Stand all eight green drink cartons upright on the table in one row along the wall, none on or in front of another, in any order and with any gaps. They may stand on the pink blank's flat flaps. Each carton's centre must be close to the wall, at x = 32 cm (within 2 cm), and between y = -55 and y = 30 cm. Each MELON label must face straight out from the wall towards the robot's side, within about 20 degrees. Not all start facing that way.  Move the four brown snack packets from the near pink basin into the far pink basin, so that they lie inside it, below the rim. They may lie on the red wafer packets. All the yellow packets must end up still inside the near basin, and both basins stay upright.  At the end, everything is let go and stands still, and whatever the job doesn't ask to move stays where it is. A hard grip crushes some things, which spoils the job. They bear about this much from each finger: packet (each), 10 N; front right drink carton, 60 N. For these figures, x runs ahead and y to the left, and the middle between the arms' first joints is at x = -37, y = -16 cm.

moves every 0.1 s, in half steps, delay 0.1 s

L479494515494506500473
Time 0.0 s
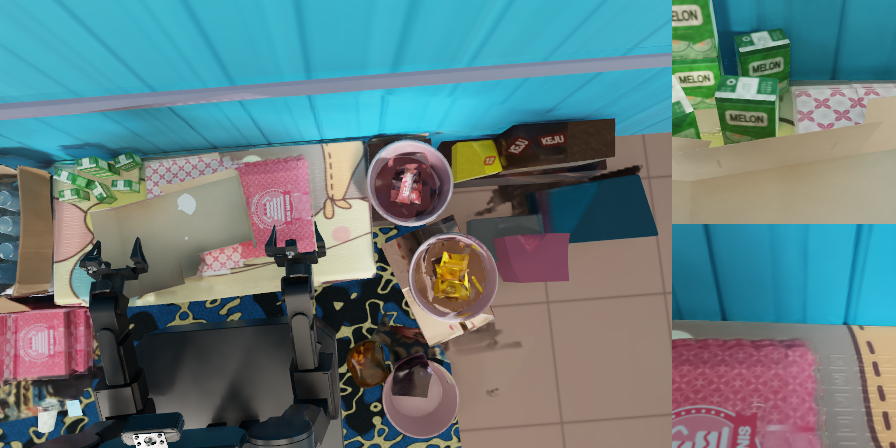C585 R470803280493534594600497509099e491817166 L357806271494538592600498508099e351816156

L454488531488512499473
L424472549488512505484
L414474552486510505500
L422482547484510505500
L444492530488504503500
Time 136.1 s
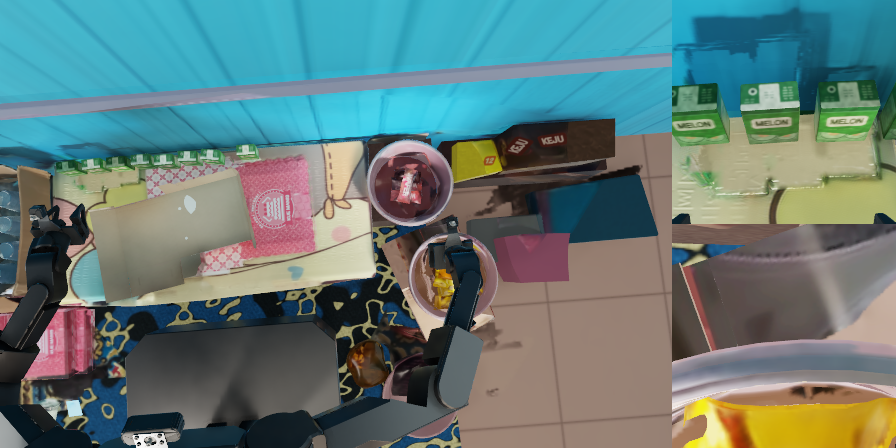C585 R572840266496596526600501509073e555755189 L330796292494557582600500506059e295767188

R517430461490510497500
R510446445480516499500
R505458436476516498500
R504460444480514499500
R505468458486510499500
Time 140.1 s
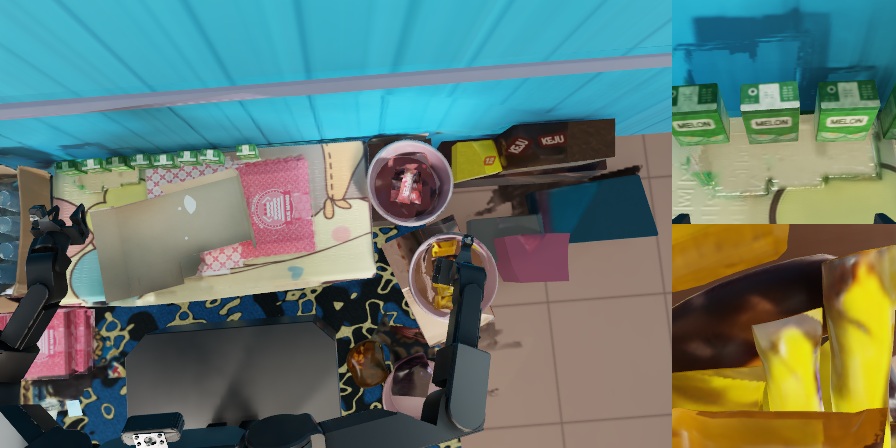C585 R575836247500600500597500478079e559748181 L330796292494557582600500506059e295767188

R502508500
hold
hold
hold
R500500500500500500495
R500500500500500500495
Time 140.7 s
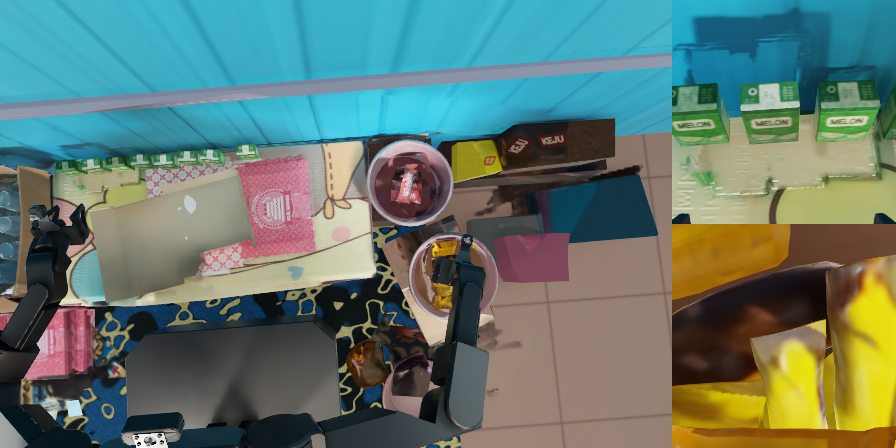C585 R575837247500600500597500477078e558749182 L330796292494557582600500506059e295767188

R500500500500500500495
R500500500500500500495
R500500500500500500495
R500500500500500500495
R500500500500500500495
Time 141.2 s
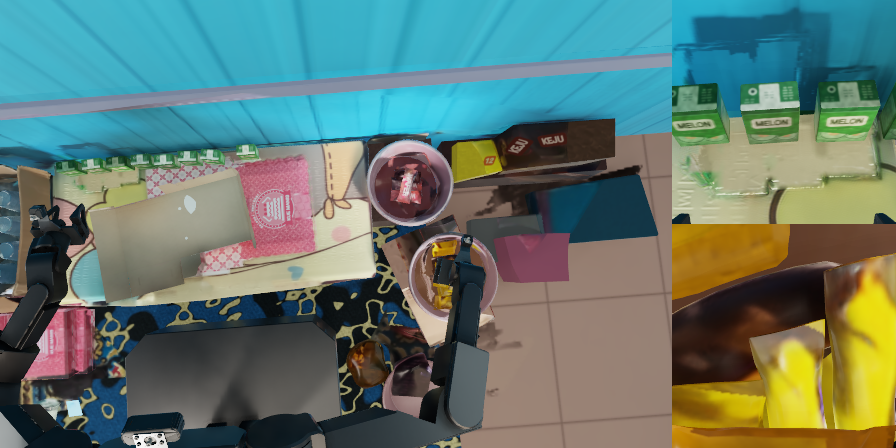C585 R575837247500600500597500477068e558749182 L330796292494557582600500506059e295767188

R500500500500500500495
R500500500500500500495
R500500500500500500495
R500500500500500500495
hold
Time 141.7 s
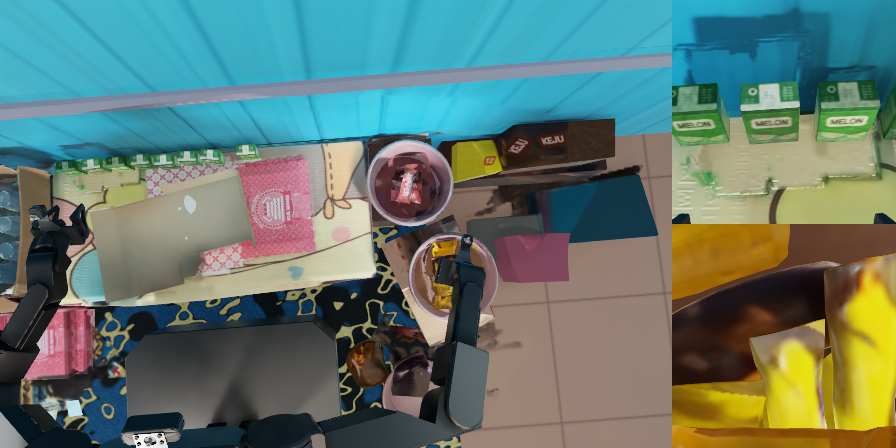C585 R575837247500600500597500477061e558749182 L330796292494557582600500506059e295767188

hold
hold
R500484500500500500509
R500466500
R504462498500498500500
R508464499500494498500
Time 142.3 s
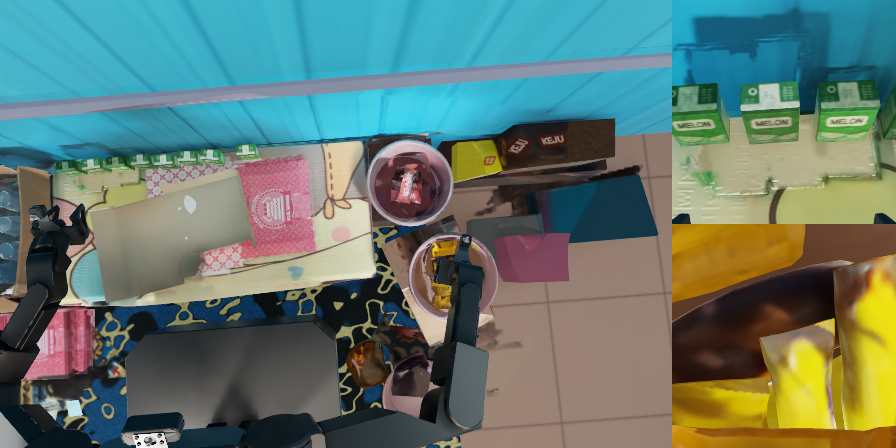C585 R574836248499600500597501478061e558749182 L330796292494557582600500506059e295767188

R521474491498484498500
R521480491496470500500
R533486486494468496500
R541486489494470496500
R541486485494468496500
